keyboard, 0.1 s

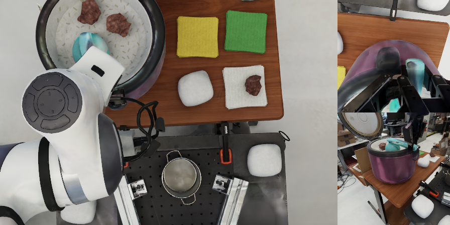R -129 785 76, -2 100 9, -99 0 -17, 25. Camera 1003, 2 100 7, 100 -2 0

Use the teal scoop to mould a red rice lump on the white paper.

> z23
